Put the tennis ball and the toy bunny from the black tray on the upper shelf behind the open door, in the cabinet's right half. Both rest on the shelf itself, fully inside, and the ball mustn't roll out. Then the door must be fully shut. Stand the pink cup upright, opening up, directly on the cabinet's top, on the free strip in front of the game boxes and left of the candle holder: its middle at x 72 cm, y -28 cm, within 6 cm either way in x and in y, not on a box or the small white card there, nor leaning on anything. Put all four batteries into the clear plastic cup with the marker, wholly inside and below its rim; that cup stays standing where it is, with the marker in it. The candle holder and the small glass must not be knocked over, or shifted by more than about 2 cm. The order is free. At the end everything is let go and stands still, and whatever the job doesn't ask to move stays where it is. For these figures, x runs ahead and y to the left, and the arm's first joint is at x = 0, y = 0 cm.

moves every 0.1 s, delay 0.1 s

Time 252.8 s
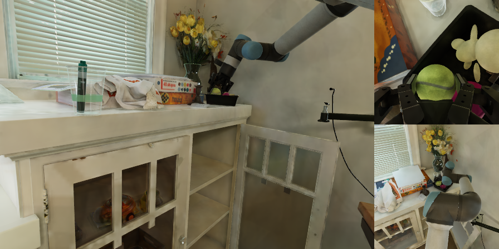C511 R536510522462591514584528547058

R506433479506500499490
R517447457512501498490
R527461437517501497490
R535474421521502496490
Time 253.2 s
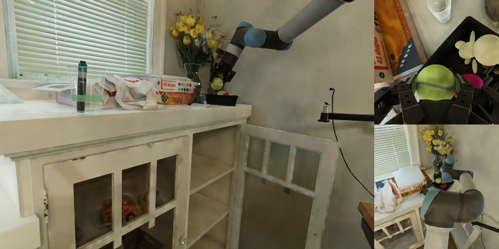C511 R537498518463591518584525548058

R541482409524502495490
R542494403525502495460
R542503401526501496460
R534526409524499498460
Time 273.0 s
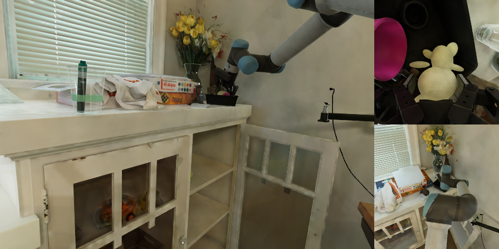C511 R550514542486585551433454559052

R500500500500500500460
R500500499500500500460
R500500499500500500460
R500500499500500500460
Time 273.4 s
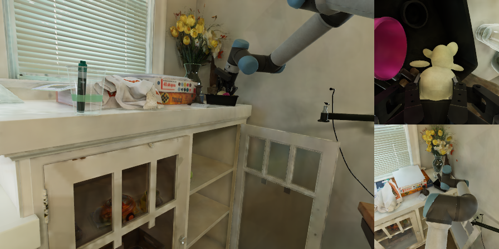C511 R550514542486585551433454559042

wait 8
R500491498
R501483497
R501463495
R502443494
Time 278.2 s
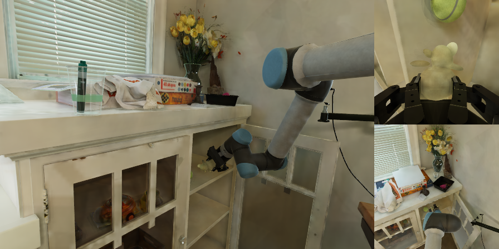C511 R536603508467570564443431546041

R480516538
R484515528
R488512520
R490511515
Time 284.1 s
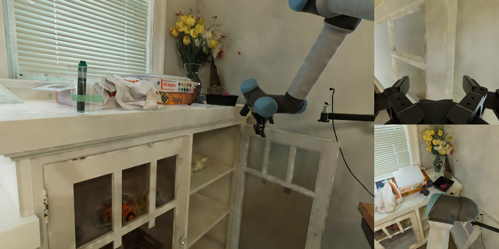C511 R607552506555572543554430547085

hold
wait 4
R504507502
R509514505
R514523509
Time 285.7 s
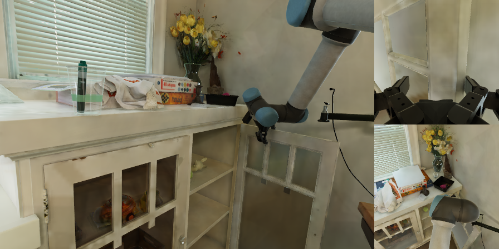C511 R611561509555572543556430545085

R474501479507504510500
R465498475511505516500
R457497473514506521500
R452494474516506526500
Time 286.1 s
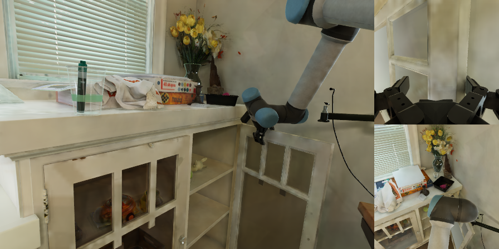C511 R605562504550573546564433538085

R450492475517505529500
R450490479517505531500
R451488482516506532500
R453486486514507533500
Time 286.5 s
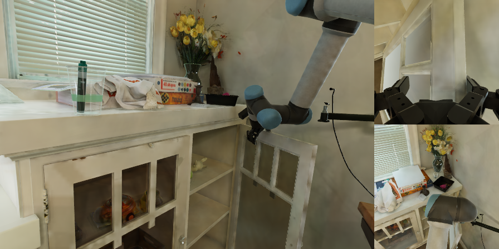C511 R594561498535577554580445526085

R456484489512508534500
R459483491510508534500
R461483493509508534500
R468475495507507528500
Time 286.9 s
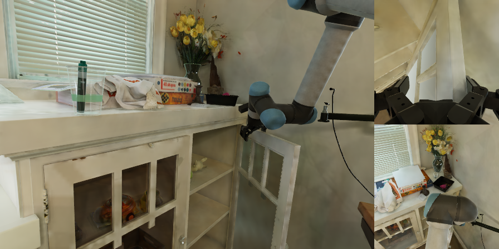C511 R584559495517578560593468516085

R475467496505506523500
R484452498503504515500
R491440498502502510500
R507444491504503507460
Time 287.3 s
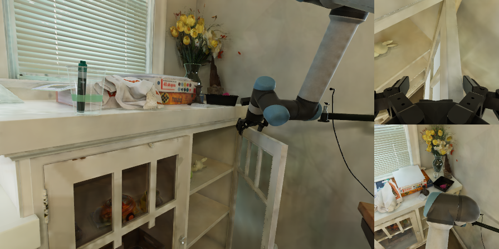C511 R579551494506578562598484510085

R522452483507504507460
R543468469511507508460
R560480458515509510490
R566491453516510511460
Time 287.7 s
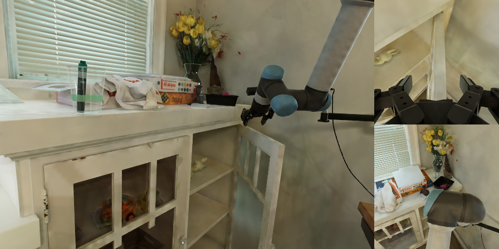C511 R585542489505575566599489505062

R567497452516510511460
R553514461513507509460
R539530470509505507460
R521537480506502504460
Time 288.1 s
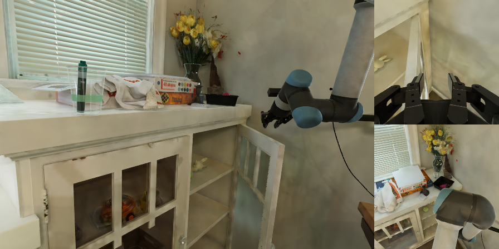C511 R600543479504567575600497497028

R506540487504500503472
R493530490502498502485
R483520492502497501494
R476511493502496501500
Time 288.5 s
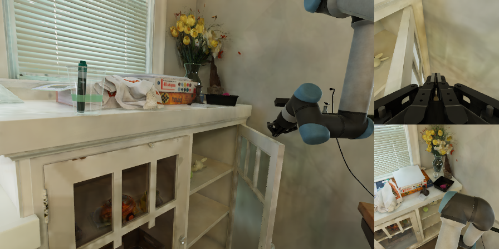C511 R602552476503564576600500497001

R472505493502495500500
R467502493502494500500
R464500492502493500499
R455499492503490500499
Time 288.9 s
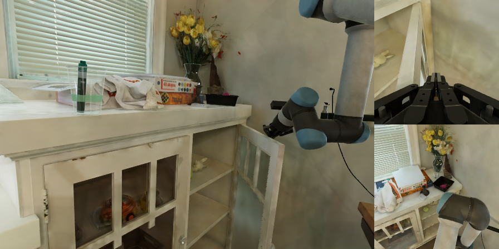C511 R595553475500563577600500501001

R446499492504487500499
R436500493505484501499
R429500495505482501499
R424500498506480501499
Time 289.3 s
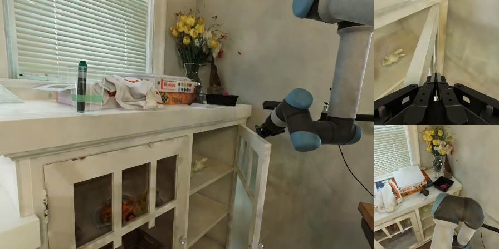C511 R583553473491561579599500511001

R421500501506478501499
R421501505506477502499
R422501508506477502499
R428500510505479502499
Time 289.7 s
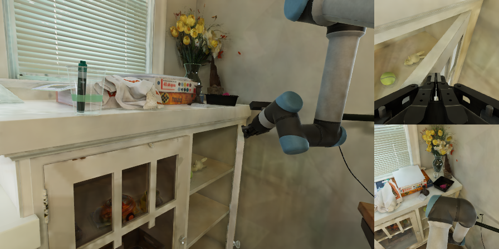C511 R567553474479557579597500526001

R435500511505480502499
R444500512504483502499
R451500512504485502499
R459500511503487501499
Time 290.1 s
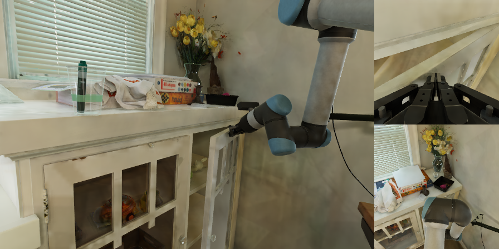C511 R551553477465553577591500541001

R465500511503489501499
R472500509502491501499
R477500508502493501499
R481500507501494501499
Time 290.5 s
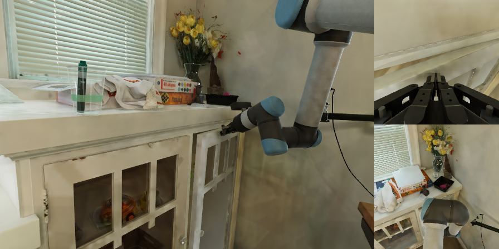C511 R543553480458551575587500549001

R483500506501495500499
R487500504501496500499
R491500502
R494500500
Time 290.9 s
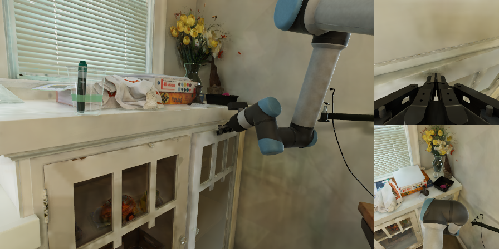C511 R539553482455550574585500553001

R496500499
R497500499
R497500499
R498500499
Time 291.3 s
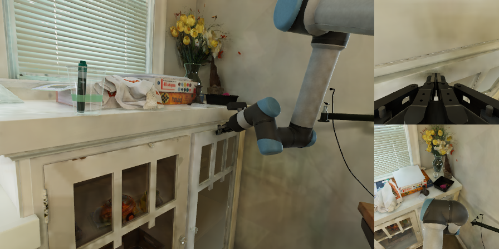C511 R538553482454550573585500553001

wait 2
R506498494
R512496489
R527490478
R540482470499501500499
R548466474495504497533
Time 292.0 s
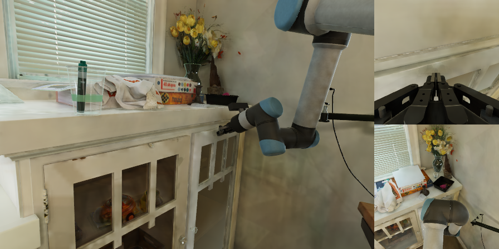C511 R542553478454551573584500554001

R551451481491506494533
R547433500484510489533
R541419517478513484533
R537409530474516481524
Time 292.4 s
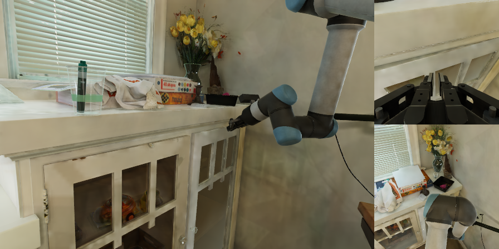C511 R553542475461560570587500549024

R534402537471517479511
R531398541470518478500
R529395543470518477500
R519400553470520476500
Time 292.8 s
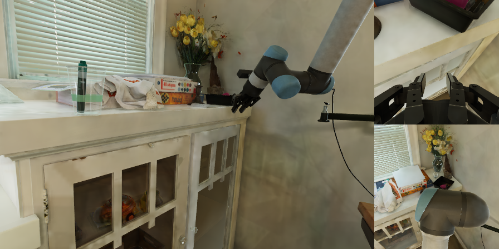C511 R560522485481581556592495538034

R509404562471522474500
R493419572474523473500
R479433579477523472500
R471448578481521473500
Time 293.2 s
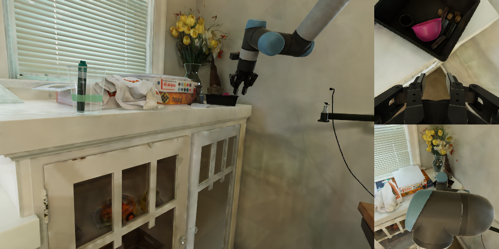C511 R561503499505592538596485525034

R467462574484519475500
R471480559488515480500
R476494546491512484500
R485505529495508490500
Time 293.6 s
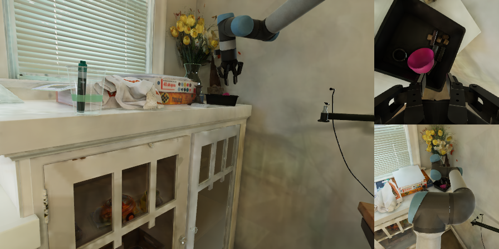C511 R553495517527593523594469515034

R492512517497505494500
R497511508499503496500
R500508504
R501505502
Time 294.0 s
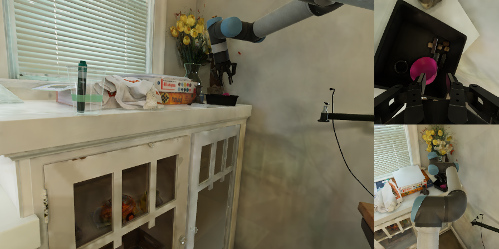C511 R551498520533593519593465512034

R501502501
hold
hold
hold
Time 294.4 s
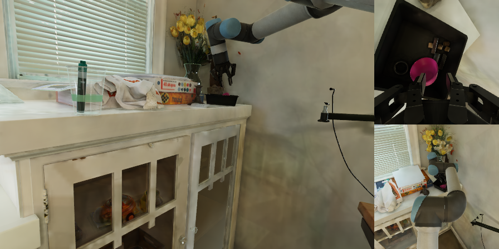C511 R551498521533592519593464512034

hold
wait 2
R503507503499498500500
R506513505498495500500
R509522509497493500500
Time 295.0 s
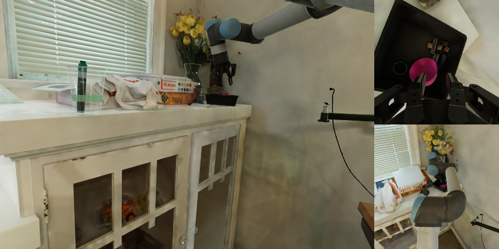C511 R551499521534592519592464512034

R512529511497491500500
R512531511497492500500
R512532509498494501500
R510527507499496501500
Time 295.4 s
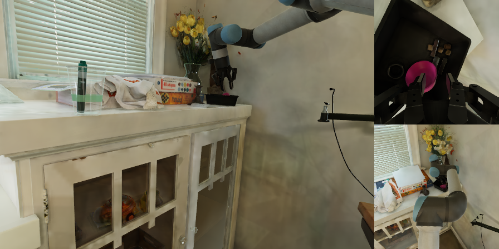C511 R554505523533592520591464519034

R509523505
R506517503
R504511502
R503507501
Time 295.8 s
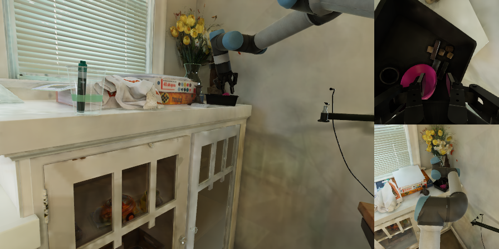C511 R556510525532593520591464520034

R502505501
R502504500499500500466
R501503500499500500466
R501502500499500500466
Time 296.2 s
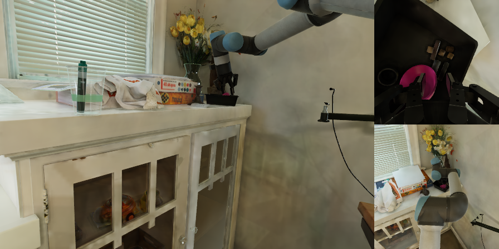C511 R556511525532593520591464520034

hold
R500500500500500500475
R500499500500500500488
hold
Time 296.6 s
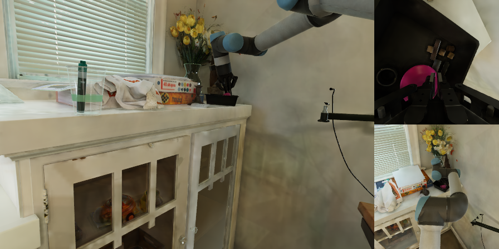C511 R556511525532593519591465521004

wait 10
R500491500
R500482500
R500463500
R500445501
R495436491502499502496
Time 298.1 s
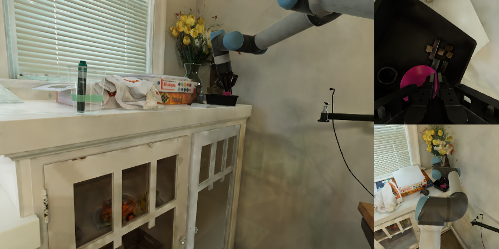C511 R556508525532593519591465521004

R491433482503498505496
R481446459506495510496
R472460439508492515496
R464474421510489519496
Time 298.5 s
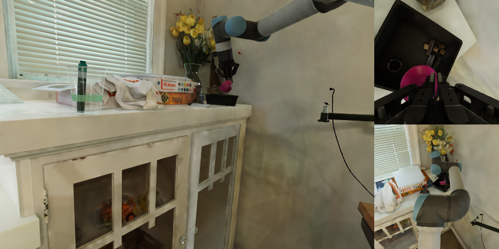C511 R553493519527594522592468522004

R459484409511488522496
R454492402512486524496
R450497399513486526496
R444505402514485527496
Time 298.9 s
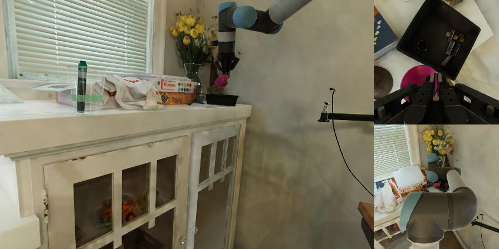C511 R543490498507594533594483529004

R440511405515484529496
R433520411515483530496
R429527417516483531496
R428531425515483530496
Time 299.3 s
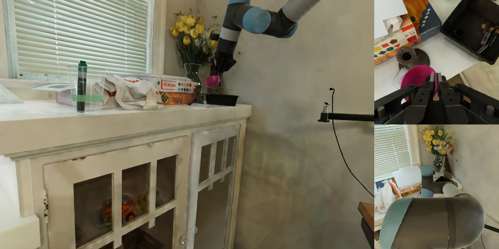C511 R528494477480588543592501540004

R430533432515484529496
R441538449512487523496
R452544463509490518496
R467545478505493511496
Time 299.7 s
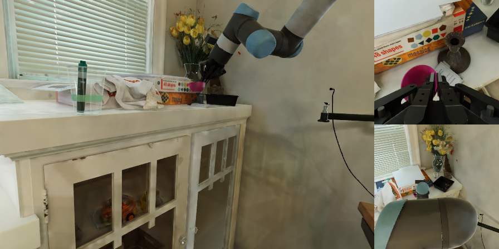C511 R512502463456575549584515552004

R478544489503496507496
R487537494501498503496
R493530497
R496521498
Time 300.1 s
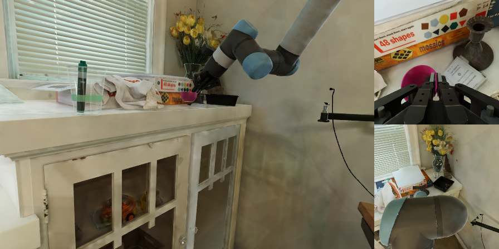C511 R507511460451571550582519555004

R498513499
R498508499500500500517
R499505499500500500517
R499503499500500500517
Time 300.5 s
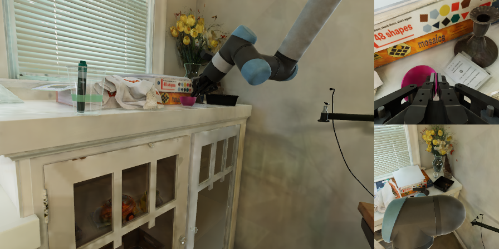C511 R507514460450571549582519555004

R499502500500500500517
R499502500500500500511
hold
hold
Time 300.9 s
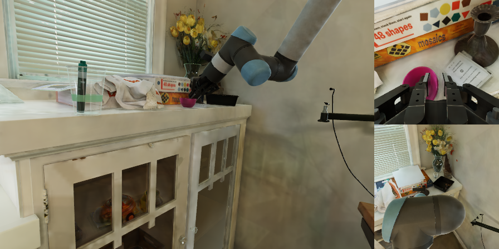C511 R507514460450571549582519555021

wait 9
R504493496
R507486493
R515473488
R521462485
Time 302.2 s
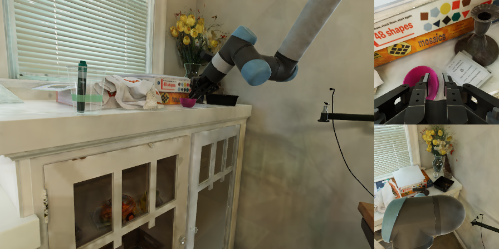C511 R507513459451572549582519555021

R532458498499506497505
R540458513498512495505
R552460535497520491505
R561462553496527488505
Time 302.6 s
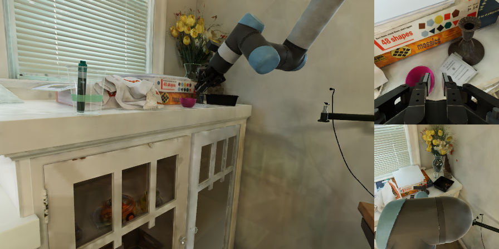C511 R515504459455573551585517550023

R567465568496532486500
R569468578495535484500
R567476587495538482500
R563483592495540481500
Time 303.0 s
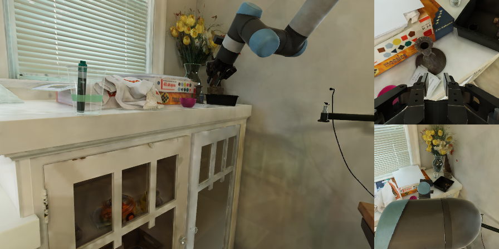C511 R530497476479580557597507525025

R556495596495541481500
R550506598495542481500
R543517589495536483500
R538526581496531486500
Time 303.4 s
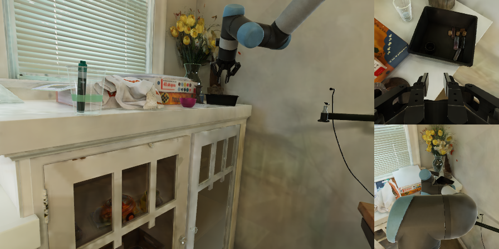C511 R543496499511583555599492491025

R531532563497521490500
R527536549498514493500
R520533534499508496500
R516528523499504498500
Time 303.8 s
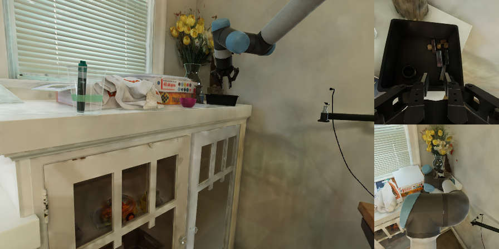C511 R550503514527583549595484475025

R511520514
R507513508
R504508504
R503505502
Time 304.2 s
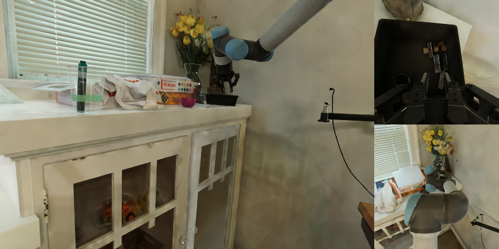C511 R553507517529583549595483473025

R502503501
hold
hold
hold
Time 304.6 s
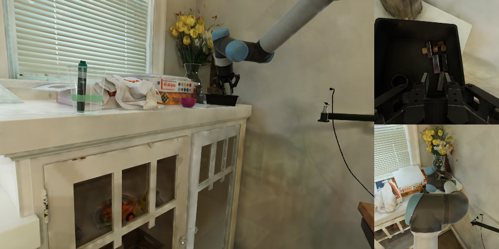C511 R553508517529583548595483473025

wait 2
R502505507
R504511514
R508520521499501500500
R510527525
R511529524
R511528522
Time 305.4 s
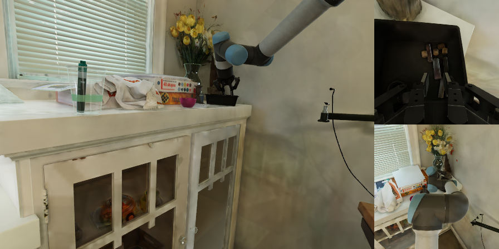C511 R555513522529583548595483473025

R509523519
R507517517
R504511512
R502507508
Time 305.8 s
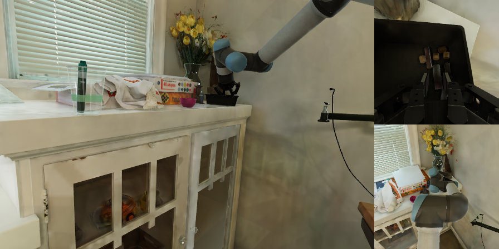C511 R557518527529583548595483472025

R501504505
R501502502
hold
hold
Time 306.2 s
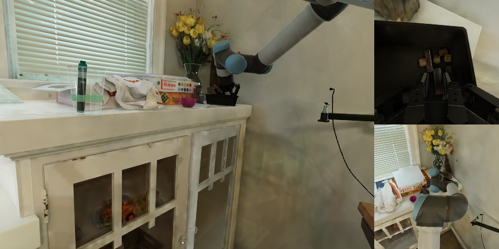C511 R557519528529583548595483472025

hold
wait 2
R500500500500500500475
R500500500500500500475
R500499500500500500475
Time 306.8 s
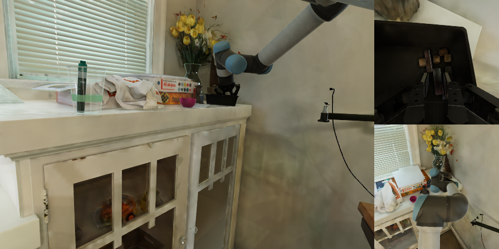C511 R557519528529583547595483472025

R500499500
R500499500500500500483
R500499500500500500487
R500499500500500500487
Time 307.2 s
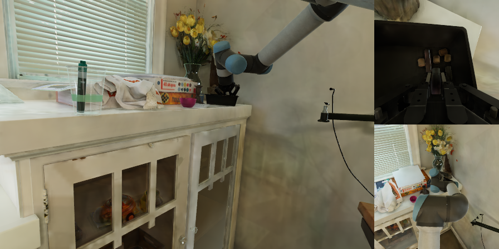C511 R557519528529583547595483472013

R500499500500500500487
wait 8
R499491500
R498482500
R496463500
R494446501
R486438488498493500490
R478436476496487500490
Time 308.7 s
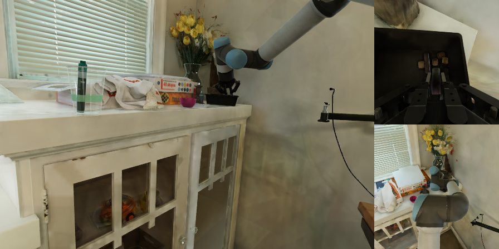C511 R557511527529583547595482473013

R467443453492476500490
R457453433488468500490
R450460418485461501490
R446465408484457501490
